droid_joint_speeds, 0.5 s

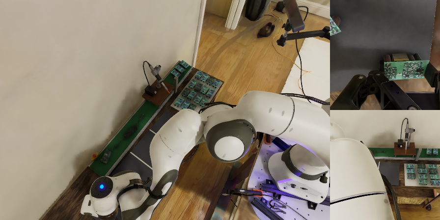R joints 17 81 36 -68 -39 147 -21, 519 543 22, -4 28 -96, -96 24 11, 61. Camera 311 430 993, 27 -43 -86, -85 -53 0

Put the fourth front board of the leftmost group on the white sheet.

[-0.09, -0.22, 0.02, -0.26, 0.00, 0.01, 0.07, 0.77]
